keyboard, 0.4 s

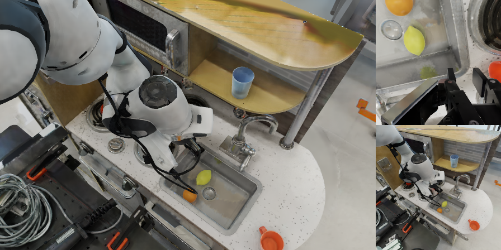R 3 791 439, 16 97 20, -65 -5 76, 30. Camera 849, 0 84 54, 100 0 0

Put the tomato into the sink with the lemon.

> a24 r2 w36 i3 q2 l2 z47
